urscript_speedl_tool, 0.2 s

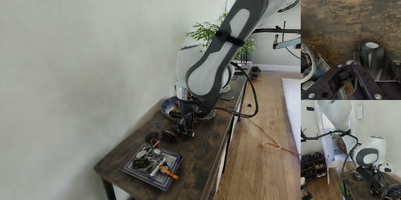R 123 416 529, 0 100 0, -59 0 -80, 39. Camera 437, -4 43 90, 100 8 0

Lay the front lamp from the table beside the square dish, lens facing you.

speedl(in_tool([0.017, 0.019, -0.187, 0.00, 0.00, 0.00]), a=5)
rq_move(255)
